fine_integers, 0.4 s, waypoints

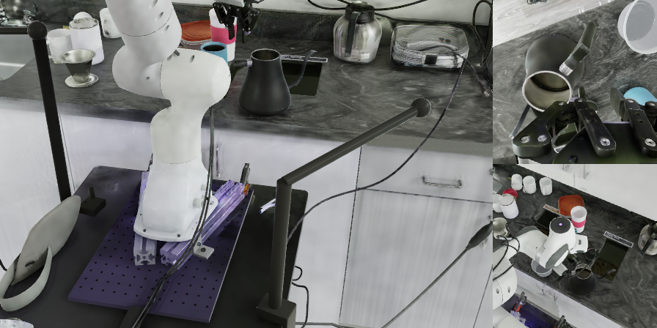R 399 -55 200, 14 0 -99, 31 95 4, 38. Camera -1092 -395 807, 81 17 -56, 21 -98 0
39915,-5463,20027,4779,29645,323,3835

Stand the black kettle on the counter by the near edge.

40209,-9731,20585,5637,29386,1609,3647
